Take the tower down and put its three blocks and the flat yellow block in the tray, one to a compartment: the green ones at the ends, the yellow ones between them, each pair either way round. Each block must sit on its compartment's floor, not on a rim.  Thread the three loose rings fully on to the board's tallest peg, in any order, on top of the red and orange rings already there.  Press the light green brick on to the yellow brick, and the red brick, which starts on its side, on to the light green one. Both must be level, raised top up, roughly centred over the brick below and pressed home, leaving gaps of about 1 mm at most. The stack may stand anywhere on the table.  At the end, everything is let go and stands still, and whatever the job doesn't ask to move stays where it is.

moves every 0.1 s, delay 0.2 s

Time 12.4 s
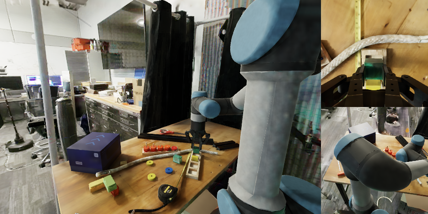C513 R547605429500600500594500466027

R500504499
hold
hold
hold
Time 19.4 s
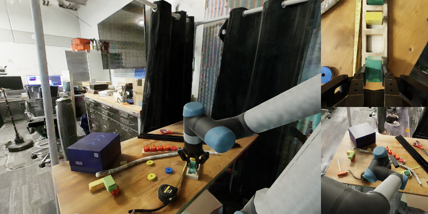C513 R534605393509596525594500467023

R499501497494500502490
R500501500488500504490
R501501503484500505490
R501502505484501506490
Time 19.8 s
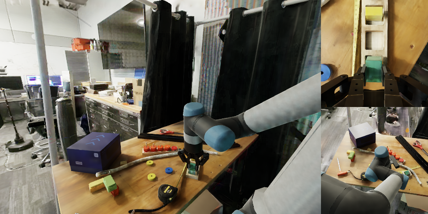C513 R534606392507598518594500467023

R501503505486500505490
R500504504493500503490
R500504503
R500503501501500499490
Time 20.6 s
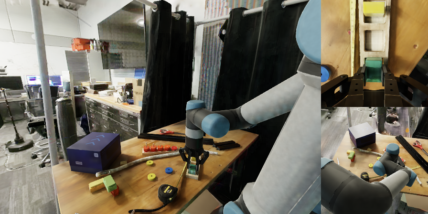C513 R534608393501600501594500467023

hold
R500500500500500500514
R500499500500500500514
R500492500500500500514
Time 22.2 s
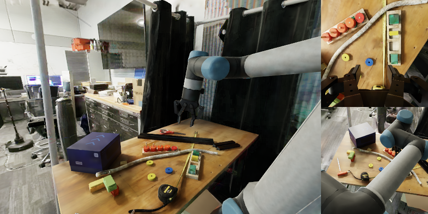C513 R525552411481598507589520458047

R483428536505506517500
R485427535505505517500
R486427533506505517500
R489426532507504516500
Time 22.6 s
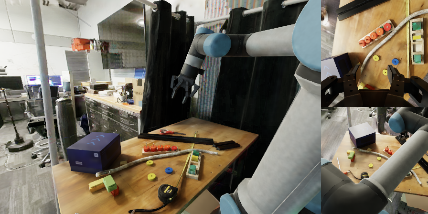C513 R518526424462591516579541454047

R491425531508504515500
R493424530509503515500
R494424529509502514500
R495424530510501515500
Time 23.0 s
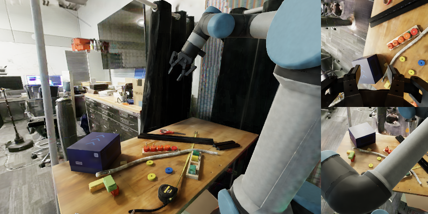C513 R515499435446580527567560456047

R496423531509501515500
R497425532509500516500
R499424533509499516500
R502425532510498516500
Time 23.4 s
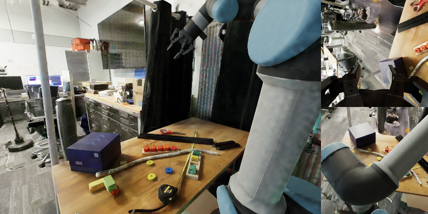C513 R513471446433564536553576464047

R505424531510498517500
R509424527510497516500
R512422524511496516500
R517421513512496515500
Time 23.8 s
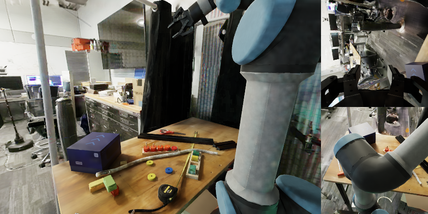C513 R514443457420544541537590476047

R519421505513496514500
R521423490514496512500
R520425482515496510500
R519429469515497508500
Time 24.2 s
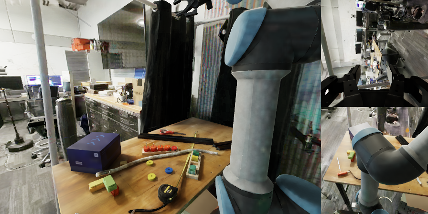C513 R521415459412522542521597493047

R517431462515497506500
R519436455515498505500
R521438453515498505500
R524443449514499505500
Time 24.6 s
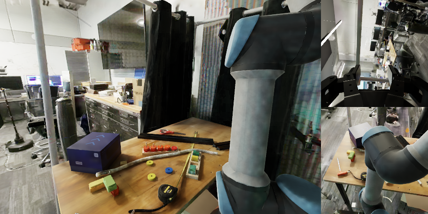C513 R527389446409507541513598513047

R525444446514499504500
R522449441514500502500
R517452437515501501500
R502461432515502497500
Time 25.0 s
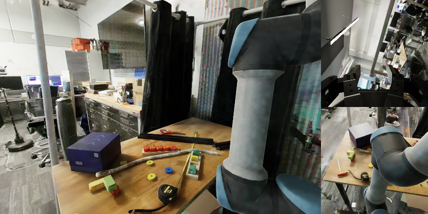C513 R536369427409495540508595530047

R489467429516502494500
R467483431515503490500
R455495436514503488500
R445506441512503487500
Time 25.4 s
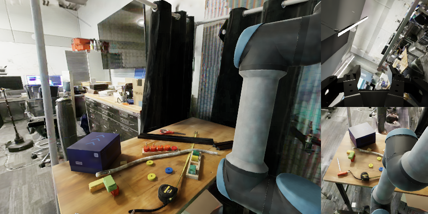C513 R533356402409492541514587548047

R443510442512503487500
R442514445511502488500
R443517448510502488500
R450517455508501491500
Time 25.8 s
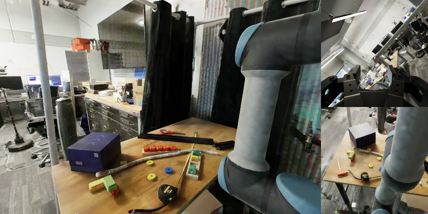C513 R512359382411501545530575559047

R459515464507501492500
R473511477504500495500
R482507484503500496500
R492503493
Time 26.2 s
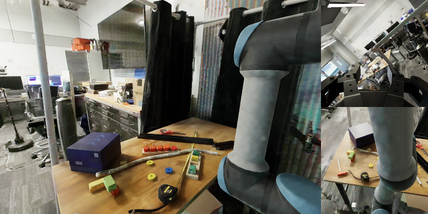C513 R496365368411507545538566565047

R495502496
R498501499
R498501499
hold
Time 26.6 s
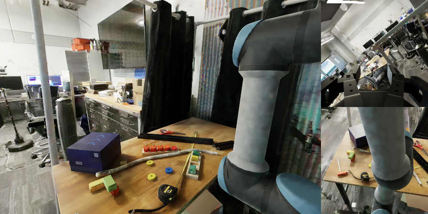C513 R494366367411507546539565565047

hold
R495506500501501498500
R490512501502503496500
R478528506504506490500
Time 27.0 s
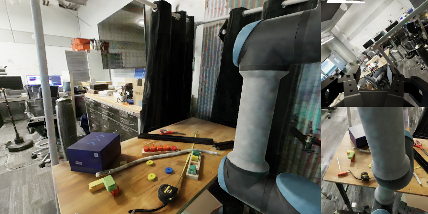C513 R494366367412508546540565565047

R470540511505508486500
R464555519504508482500
R462562522502508482500
R465568528499507482500
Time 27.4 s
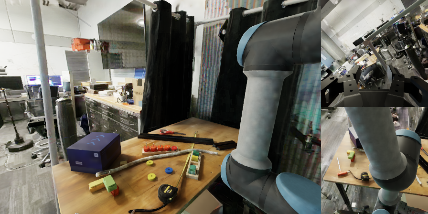C513 R484379370418519554555554564047

R469569530498507483500
R474570531496505483500
R476571530495505484500
R478572530493504485500
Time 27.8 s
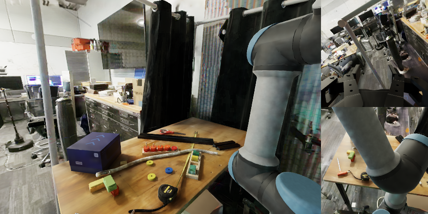C513 R472405381429537560571540558047

R478573529492504486500
R479573528491504486500
R479574527491504486500
R481576526490504487500
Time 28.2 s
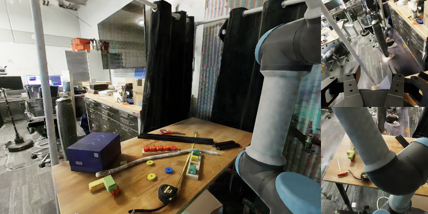C513 R465431391441555558580532551047

R482577526490504488500
R485578524490504488500
R486578523490504488500
R488580519490503488500
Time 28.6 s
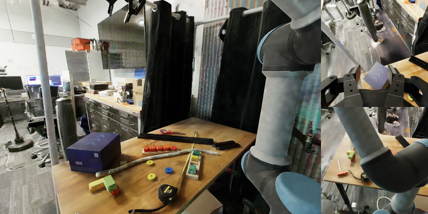C513 R458458401453571553587525543047

R488580517491503488500
R489581514491503489500
R489581514491504489500
R490582513491504490500
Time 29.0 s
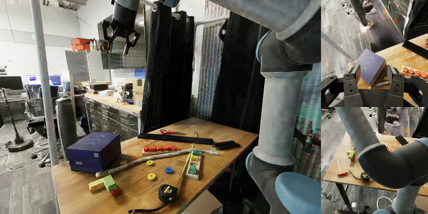C513 R454487407467583545591516537047

R490581513492504491500
R492581511493505492500
R493582511493505492500
R495583509493504493500
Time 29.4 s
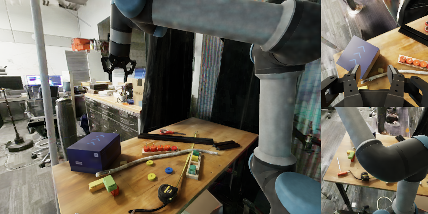C513 R451516411479590537595510531047

R496583508493504493500
R499582506495503494500
R500583505496503493500
R502583502497501495500
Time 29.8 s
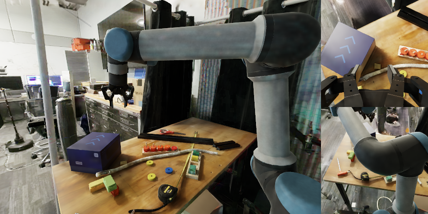C513 R449545414488594531597504526047

R502583501498501496500
R502581500
R500579501
R500568501
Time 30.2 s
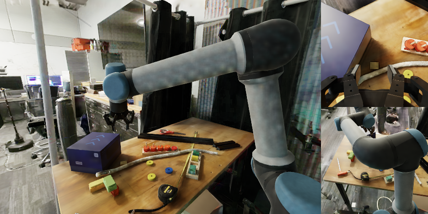C513 R450575414493596529597500525047

R501557501
R502538500
R501526500
R501513500
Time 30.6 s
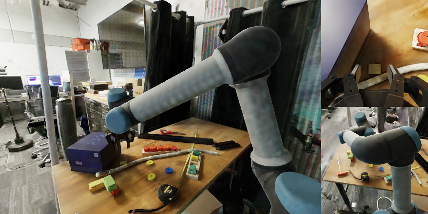C513 R450596415493596529597500525047

R501507500
R502503500
R501503500
R501503500
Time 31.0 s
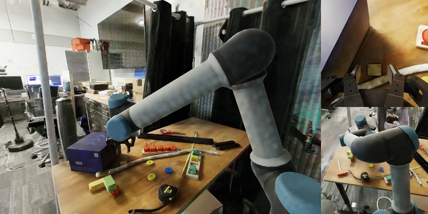C513 R450598415493596528597499525047

R501502500
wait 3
R501515500503500502494
R501529499507500503494
R501535499507499503494
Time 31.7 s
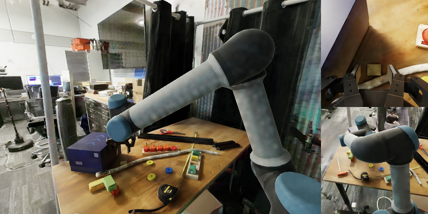C513 R450600415493595529597500524047

R500530500505499501500
R499519500
R499511500500500499500
R499503499
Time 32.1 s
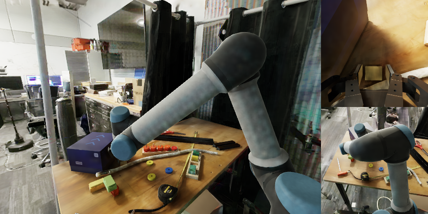C513 R450611415491593536597500525041

hold
hold
hold
hold
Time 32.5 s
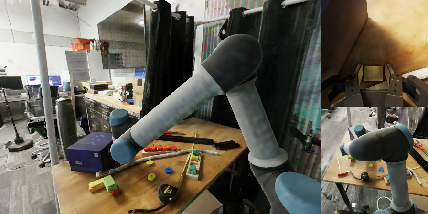C513 R450612414491593535597500525041

hold
R500499500500500500460
R500498500500500500460
R500494500500500500460
R500489500500500500470
R508478500500501501470
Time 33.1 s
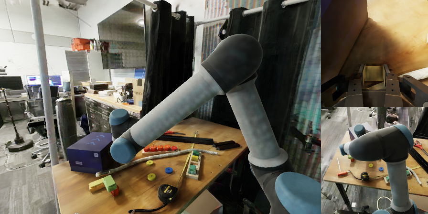C513 R450612414492593535597499525030

R515469499500502501470
R541462498500506501490
R563462496500510500490
R581471496500516501490
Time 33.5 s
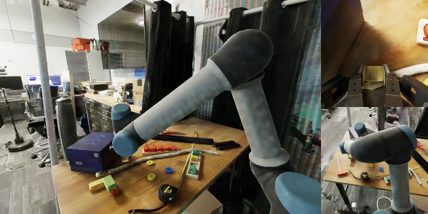C513 R456603414492593535597499523030

R583482495500519501490
R582491496500519501490
R581493495500518500490
R578496496501517500490
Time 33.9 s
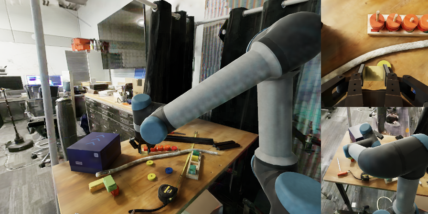C513 R485596411500594535600500501030

R578498495501518500490
R578502495500517500490
R578503495500517501490
R573508496500514501490
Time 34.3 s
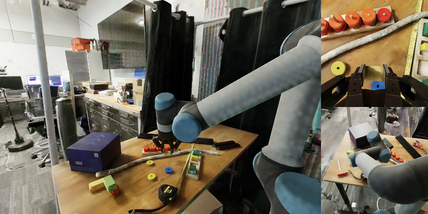C513 R514595409508593535598499479030

R569511496500512500490
R549514497500506500490
R533515497
R510511499
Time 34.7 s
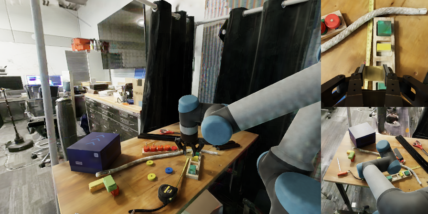C513 R538599407513593533594499465030

R499506500500499500490
R494501501
R497500500
hold
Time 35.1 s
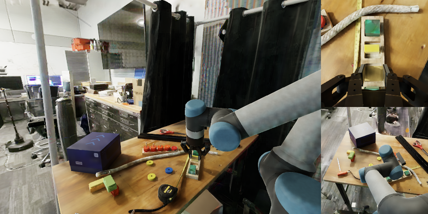C513 R539602406513593534594499466030

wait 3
R500512500502500500490
R500526500504501500490
R500523499502501499490
R501510499
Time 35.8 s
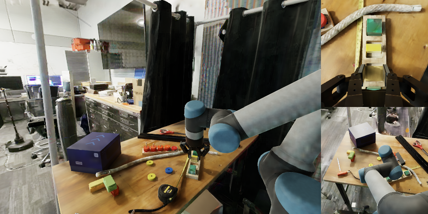C513 R539606406513593536594500466030

hold
hold
hold
hold
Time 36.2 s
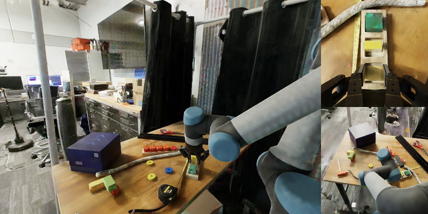C513 R539608406514592536594500465030

R501497500500500500514
R500493500500500500514
R494480499498501502514
R488470497496502503509
R464463491487506506500
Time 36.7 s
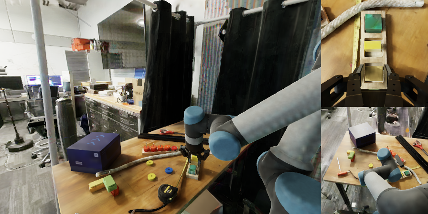C513 R539606406514593535594500465044

R444464485480510509500
R427482481475513511508
R425499479475513512508
R444515485483509508507
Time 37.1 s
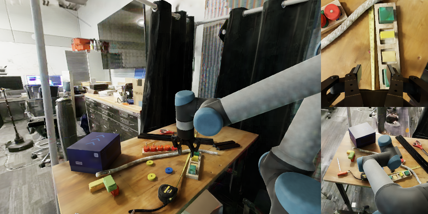C513 R521594402506599514589501455044

R464517491490505505500
R491513498499501500500
R502507501502499499500
R506502502503499499500
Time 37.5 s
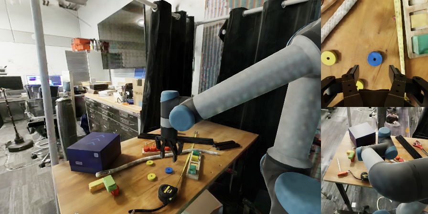C513 R506599398499600497585500448052

R503501501
hold
hold
hold
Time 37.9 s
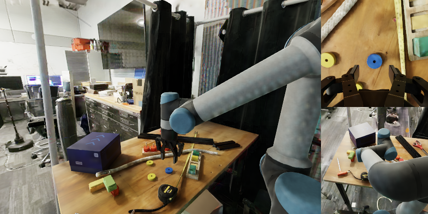C513 R508600398500600500586500449052

R500514499
R500528499
R500535499
R500531500
R500520500
R500512499
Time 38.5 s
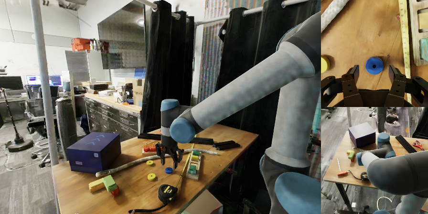C513 R507610398499600500586501449052

R501504499
R501503499
hold
hold
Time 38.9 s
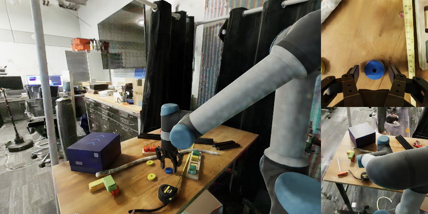C513 R507612398499600500586501449052

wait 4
R500500500500500500460
R500499500500500500460
R500494500500500500460
R499490501500500500465
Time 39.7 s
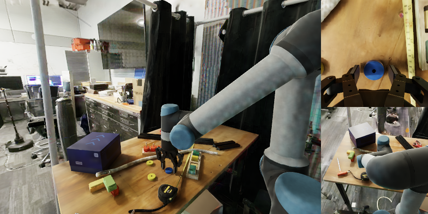C513 R508613398500600500586500449035

R494478507500500500467
R489468513500500500467
R474458534501501501467
R463456550501502501490
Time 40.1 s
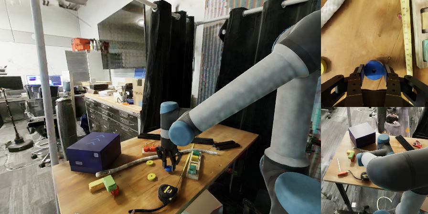C513 R506607400501600499586499449033

R452464565501503501490
R452475566500503500490
R453486564500503500490
R456488561500503501490
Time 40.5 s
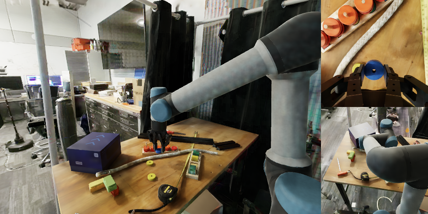C513 R492594420500600500584500446033

R465494550
R472498540
R485505522
R493509510
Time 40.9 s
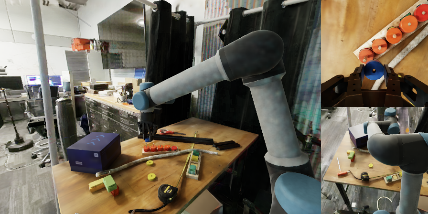C513 R478592439499600500583500444033

R502508499
R504505496
R503501497
R501498499
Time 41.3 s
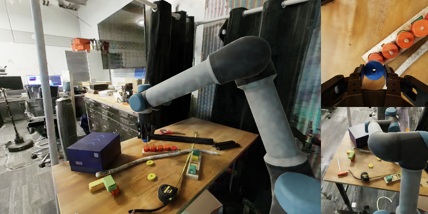C513 R477595441499600500583500444033

R500497501
R500497501
R500497501
R500497500
R500497500
R500498500
hold
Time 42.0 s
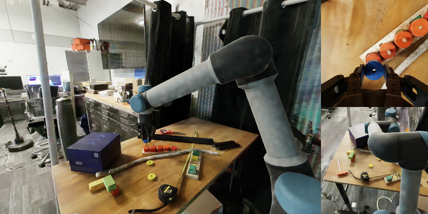C513 R478595441499600500583500444033

hold
R500500501
R500501501
R500502501
R500503501
R500504500
R500505500
R501505500
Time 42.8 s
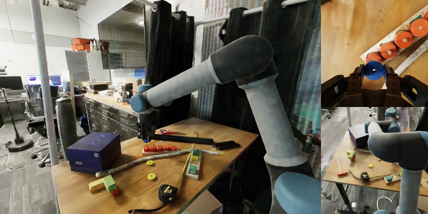C513 R477595441499600500583501444033

R501506500
R501506500
R501506500
R501506500
